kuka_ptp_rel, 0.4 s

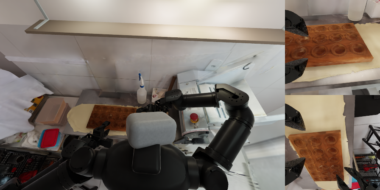R joints 63 -145 -50 -120 -2 -10 20, 344 59 141, 1 63 -78, 9 77 63, 66. L joints 92 49 38 -158 -40 23 -20, 261 296 80, 68 -18 -71, -71 10 -70, 53. Camera -18 10 942, 57 5 -82, 8 -100 0

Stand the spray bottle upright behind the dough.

R: PTP_REL {A1 -17.13, A2 16.83, A3 4.26, A4 -12.15, A5 -13.38, A6 3.70, A7 9.09}
R: GRIP(79.6)
L: PTP_REL {A1 -21.70, A2 6.69, A3 -4.59, A4 2.61, A5 24.73, A6 5.00, A7 -3.53}
L: GRIP(67.7)
